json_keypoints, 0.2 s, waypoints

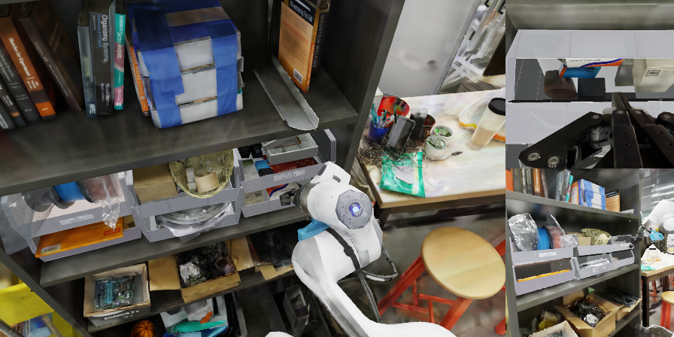R 432 -237 550, 68 1 -73, 0 100 2, 0. Camera -108 35 1329, 63 -18 -75, -28 -96 0
{"arm": {"points": [349.8, -238.3, 637.4, 431.7, -246.5, 549.5, 431.6, -226.5, 549.9]}}

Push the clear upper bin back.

{"arm": {"points": [352.8, -239.7, 644.0, 438.4, -249.0, 559.9, 438.3, -229.0, 560.0]}}
